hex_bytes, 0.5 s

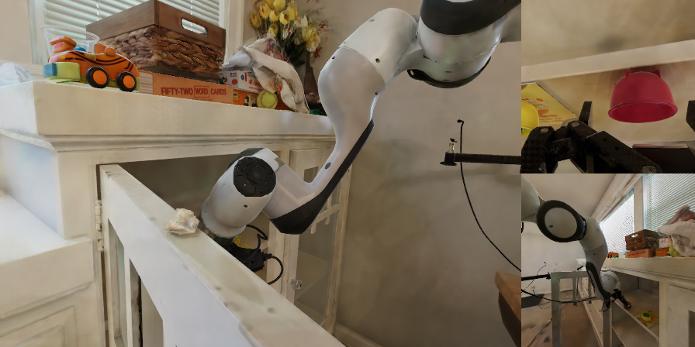R -148 325 603, -42 71 56, -79 1 -61, 88. Camera -31, 1 18 98, 100 -6 0

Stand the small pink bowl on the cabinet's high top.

7F880980B7F87EE7F0810
